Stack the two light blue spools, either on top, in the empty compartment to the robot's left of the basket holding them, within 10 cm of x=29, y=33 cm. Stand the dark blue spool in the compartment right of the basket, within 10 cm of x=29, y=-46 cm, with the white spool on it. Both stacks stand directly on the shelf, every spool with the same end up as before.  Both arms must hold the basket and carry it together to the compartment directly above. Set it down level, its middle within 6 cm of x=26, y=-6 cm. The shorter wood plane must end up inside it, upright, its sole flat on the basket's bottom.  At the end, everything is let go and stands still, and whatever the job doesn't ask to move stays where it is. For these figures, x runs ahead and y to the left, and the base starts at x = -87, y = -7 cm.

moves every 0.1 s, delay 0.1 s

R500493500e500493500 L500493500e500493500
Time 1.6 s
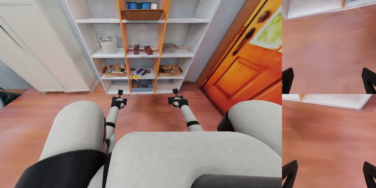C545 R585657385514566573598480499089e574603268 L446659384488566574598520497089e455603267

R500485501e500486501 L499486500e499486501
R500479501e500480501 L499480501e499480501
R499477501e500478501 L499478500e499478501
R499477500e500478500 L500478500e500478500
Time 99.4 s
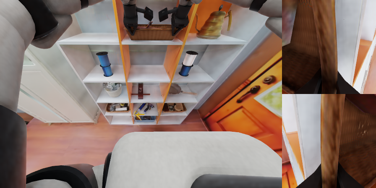C546 R551523400500585553499447585013e583498292 L490522399500585553500553415014e455497292

R499500500500500500533 L499501500500500500532
R500500499500500500527 L499500500500500501527
R504499499500501500507 L498496501501499501507
R505499500 L499494501
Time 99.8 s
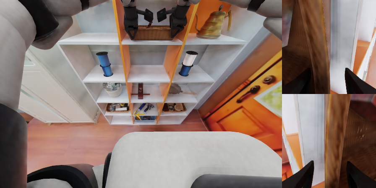C546 R549523400500585553498447585044e583498292 L490524399501586552500552414045e455498292

R505499500 L498496501
R503500500 L498497501
R502489494 L499487494
R501479487 L500477488
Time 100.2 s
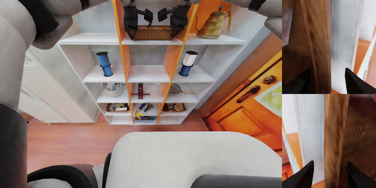C546 R551522400500585553499447585044e584497290 L490524399500586551500551414045e454497291

R500471478 L500469479
R499471473 L500469473
R499478464 L499477464
R501486457 L498484458
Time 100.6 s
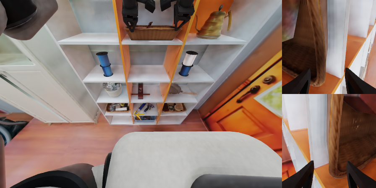C546 R550512390500584554499446584044e587493284 L491514388500585552499552415045e452492285

R502491462 L497489463
R503492471 L495490472
R502497485 L496495486
R501500495 L498498495
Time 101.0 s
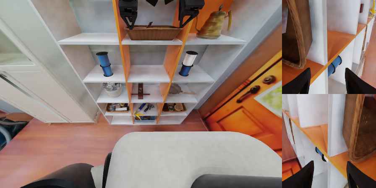C546 R550509379500584554499446584044e591489276 L490511377500585552499552415045e447489277

hold
hold
hold
R499501499
hold
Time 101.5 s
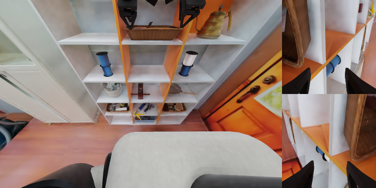C546 R551509378500584554499446584044e592489275 L490511377500586552500552414045e447488276

hold
hold
hold
hold
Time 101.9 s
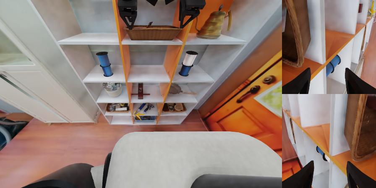C546 R551509378500585553499447585044e592489275 L490511377500586552500552414045e447488276

hold
hold
hold
hold
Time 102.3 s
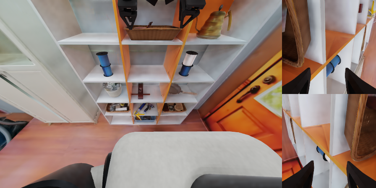C546 R551509378500585553499447585044e592489275 L490511377500586552500552414045e447488276

hold
hold
hold
hold
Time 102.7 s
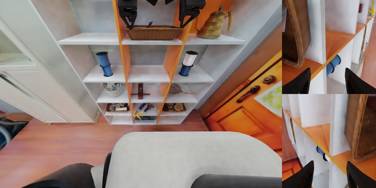C546 R551509378500585553499447585044e592489275 L490511377500586552500552414045e447488276

done
